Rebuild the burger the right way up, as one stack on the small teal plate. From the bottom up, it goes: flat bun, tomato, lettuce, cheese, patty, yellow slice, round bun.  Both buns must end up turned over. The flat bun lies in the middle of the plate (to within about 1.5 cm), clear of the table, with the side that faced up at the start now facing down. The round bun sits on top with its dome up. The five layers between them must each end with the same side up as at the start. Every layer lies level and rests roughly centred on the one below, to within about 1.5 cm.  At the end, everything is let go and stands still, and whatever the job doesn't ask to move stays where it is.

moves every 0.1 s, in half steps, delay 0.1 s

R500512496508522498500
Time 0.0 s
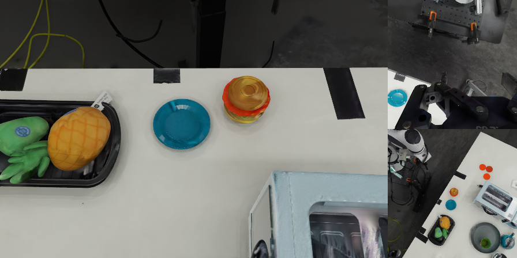C563 R526542397517596523587475542088e500462499

R499522489518544495500
R496542479526562493500
R493558470531570491500
R489576454542592489500
R490588442553610488500
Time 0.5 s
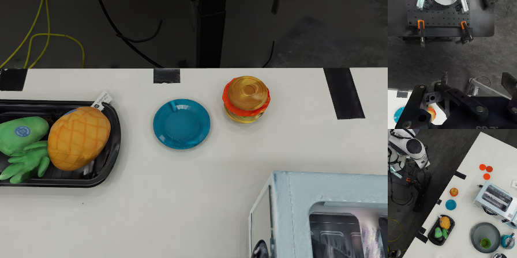C563 R525548396526592528594469514088e502461493

R489592436564626489500
R487590432574632491500
R486582430583634490500
R485574429589634489500
R485568429595632487500
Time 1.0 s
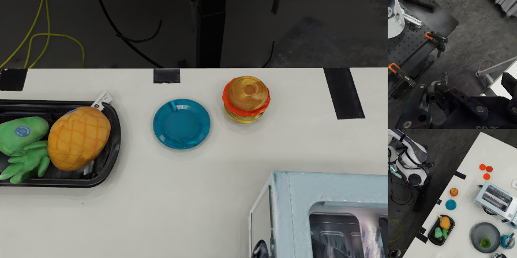C563 R524564387558576531569474433088e505458472

R484566430600630484500
R485560433604624479500
R485556436608622473500
R486550439611616467500
R486548442613614461500
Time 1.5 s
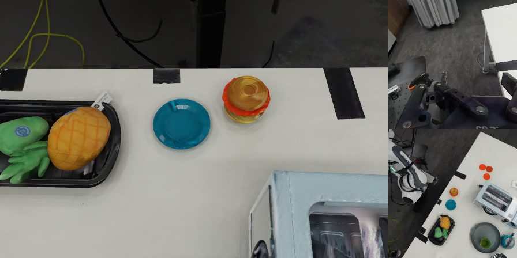C563 R522577376584553511496526404088e504461451

R487546446615610453500
R489546449615608449500
R488544452616604442500
R488542452615600435500
R486540451613598427500
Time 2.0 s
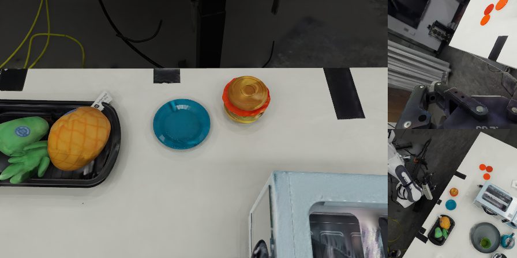C563 R521588366592532477461585464088e501468436

R486540451610596422500
R486540451606594413500
R487542450603592408500
R487542450599588401500
R487544450595588396500
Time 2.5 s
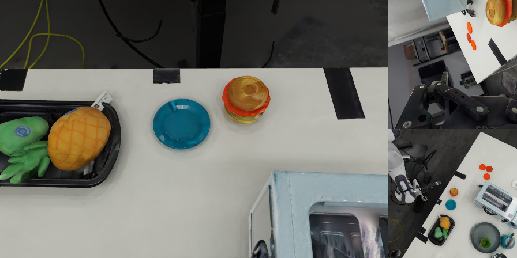C563 R519598357578520440510590542088e500474426

R487542450582580398500
R487542453573574403500
R488538459559562415500
R487536462550554427500
R481530465540546438500e300532557
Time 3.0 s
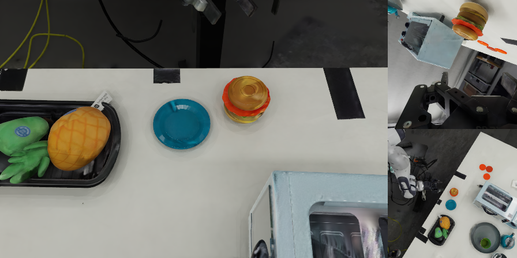C563 R519608348554518418573538557088e498479421

R470524459534544444500e278548568
R470524450527540452500e296564559
R477526442520536456500e323576545
R487526441512526467500e360582526
R496530448505516479500
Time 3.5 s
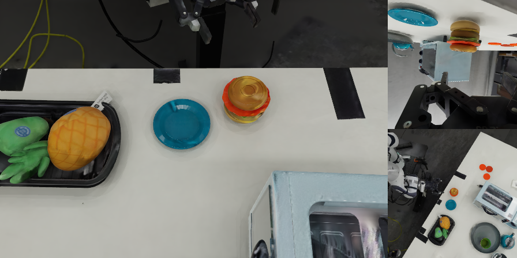C563 R517613344542521412589507544088e473484428

R501528463503508489500
R503518476e465538498
R501508484e479520502
R494502489
R491500491
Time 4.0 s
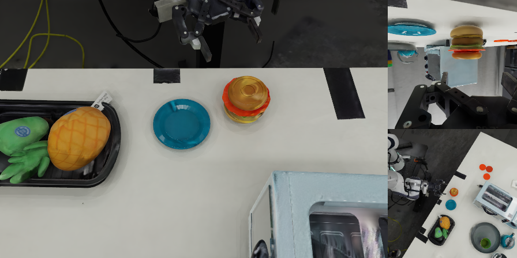C563 R518617340540520411591498541088e463493428

R491500496
R494500497
R496500497
hold
hold
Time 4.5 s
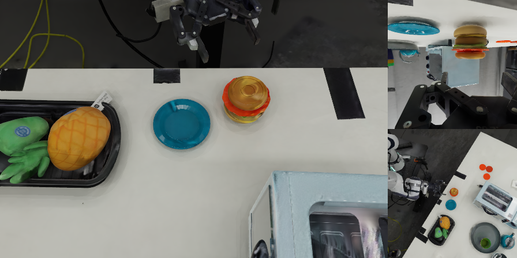C563 R517617339539520410592499540088e461493429

hold
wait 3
R504506491
R509512482
R518522461495500498500e460562489
R528530445489498497500e449594479
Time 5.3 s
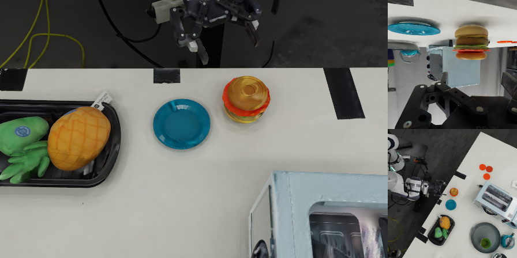C563 R517617338539520410592500539088e460495428

R532534436486500494500
R530536437485500492500
R525532449487500493500
R523524458491498496500e461586494
R523514470494496497500e464568505
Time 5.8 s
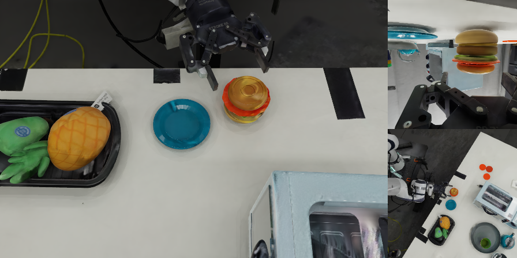C563 R521623327537514408593500538088e454509425

R517506477495496498500
R507502487
R505502497
R506502503e489516508
R507500505497494499500e490510507
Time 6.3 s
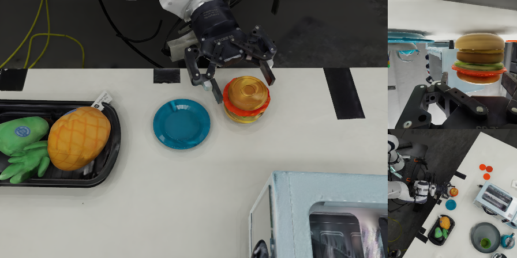C563 R523624323537512408593499537088e451516425

R507498505497494499500
R505498506
R505500506
R505500504
hold
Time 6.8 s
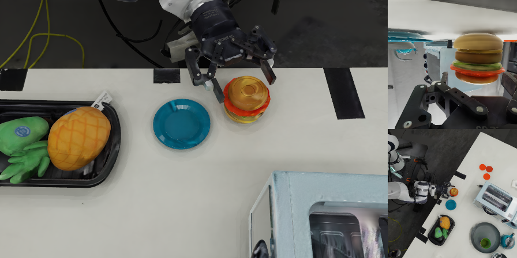C563 R524623324539511409592500539088e450517426

hold
hold
hold
hold
R500500500502500499467
R500500500502500499467
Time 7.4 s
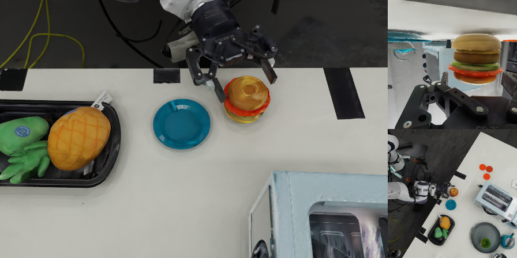C563 R524623324539511409592500540086e450517426

R498500501502500499471e489508510
R497500499500500500481e489510510
R497498499500500500490
R497500499500502500492
R502496499500500500492
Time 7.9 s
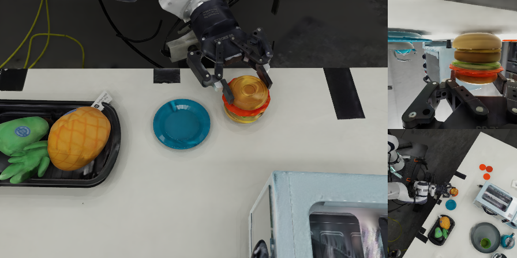C563 R523623324540512409592499540064e449517427

R504490500498500501492
R502476499e484500522
R498462501e481492533
R487448500497500508490
R476440501497500515490
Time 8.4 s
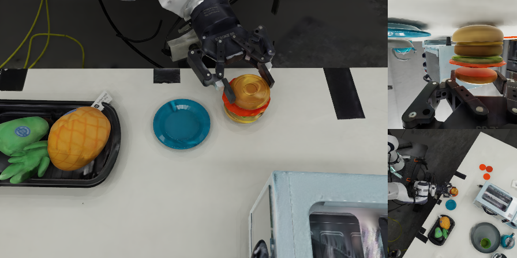C563 R524620323540511409592498540064e448517429

R471450504493498538490
R470458507492496558490e528412515
R469468505486490591490e560382498
R466472504483484615490
R466478504479478633490
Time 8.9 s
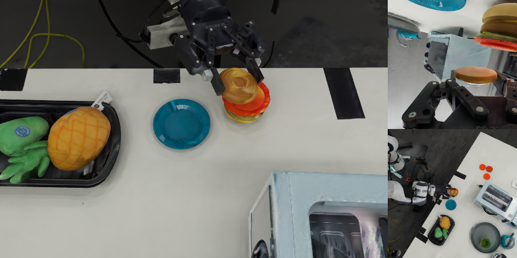C563 R518613321537516409588526540064e448510433

R467480501477474641490
R466484500474468644490
R465486498470466646490
R460488496467464644490
R459490494461462642490
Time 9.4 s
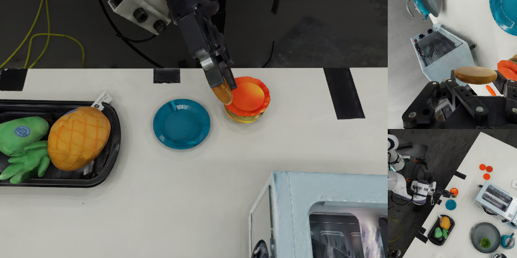C563 R511613320533532411521589540064e464492428

R456494494457462638490
R456496489451462636490e581464474
R456498485446466634490e567482469
R459502483442466632490
R464506483440470631490
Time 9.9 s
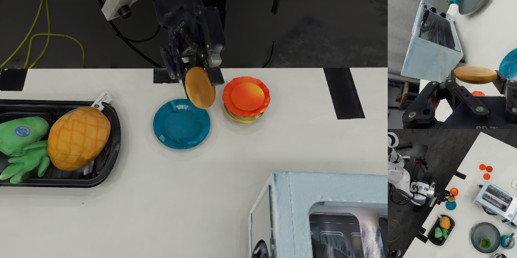C563 R504616320529534410444582513064e475487423

R464512483437472630490
R467526484442478618490
R470538486448484604490
R476550483459492578490
R478556480469496557490
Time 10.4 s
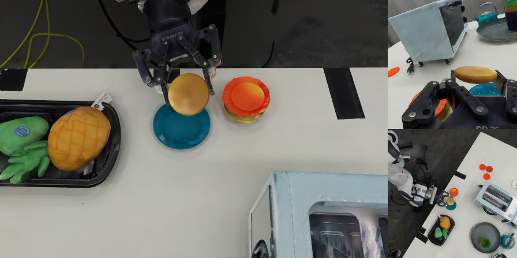C563 R499621319525523406405522479064e478493416

R483558480479500533490
R485556481486502521490
R490542480490502512490
R493528481490502507490
R493514483491502505490
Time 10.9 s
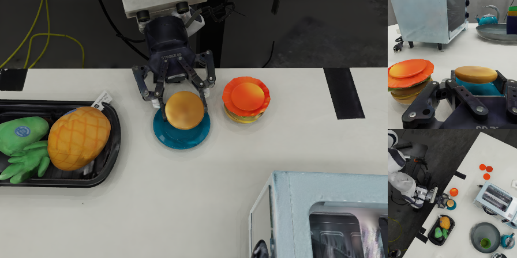C563 R497634319523520405403503477064e475504410

R494506485491502505490
R495498487491502505490
R496492488491502505490
R495492491494502505490
R495492491494500505490
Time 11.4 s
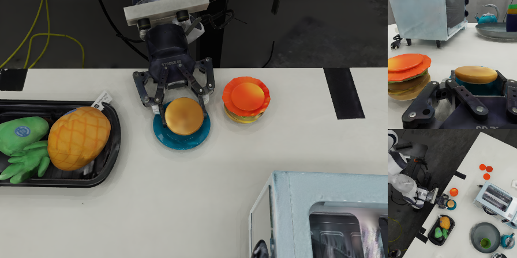C563 R497635318523519405403503477064e475507409

R495492491494500505490
R495492491494502505490
R498492492495502503490
R499494494
R498496496
R497498499
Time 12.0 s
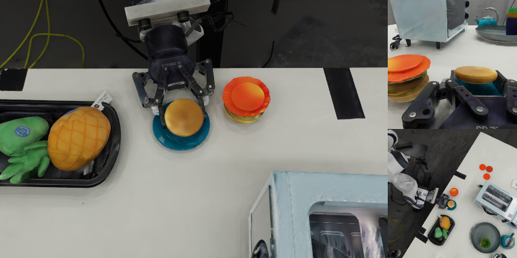C563 R497635317523517404403500477064e476507408

R496498500
hold
hold
hold
hold
R501500502500500500514
